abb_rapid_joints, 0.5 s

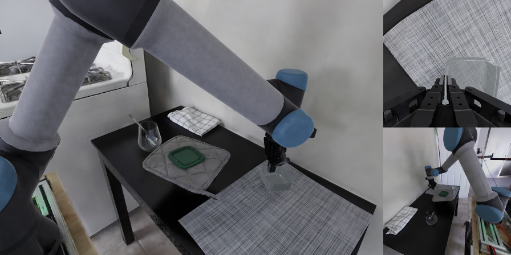R joints -208 -54 90 -126 -93 7, 642 -211 64, -3 -5 -100, -57 -82 6, 4. Camera 114 -427 527, 56 64 -53, 76 -65 1
MoveAbsJ [-208.3,-53.8,90.5,-126.5,-93.4,6.7], vmax, fine, tool0;
g_MoveTo 3.5;

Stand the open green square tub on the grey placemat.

MoveAbsJ [-208.3,-52.2,91.2,-128.8,-93.4,6.7], vmax, fine, tool0;
g_MoveTo 0.0;
